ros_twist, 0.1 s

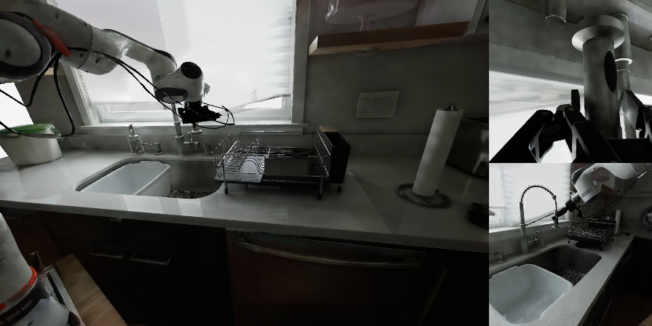R 739 202 240, 46 65 -61, -81 58 1, 48. Camera 103 -605 417, 72 57 -40, 60 -80 -5

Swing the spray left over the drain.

twist: {linear: {x: -0.118, y: 0.064, z: 0.002}, angular: {x: 0.03, y: -0.03, z: -0.01}}
gripper: {position: 0.048}
